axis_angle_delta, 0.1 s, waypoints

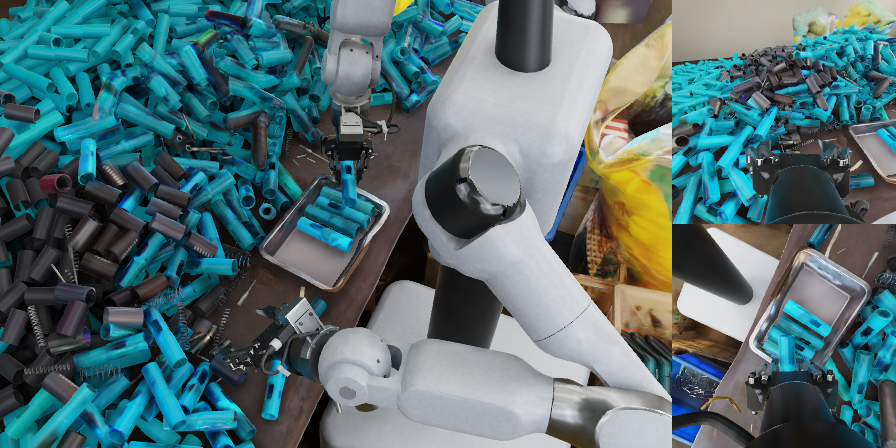R 290 -111 79, -1 0 -100, 89 46 -1, 29. L 296 316 156, 78 -23 -58, -28 -96 2, 88. Camera -105 830 1217, 26 -57 -78, -91 -41 0

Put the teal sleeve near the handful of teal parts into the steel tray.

right position: 0.3 5.0 0.1; rotation: -0.01 -0.02 1.00 19.9; gripper: 2.0
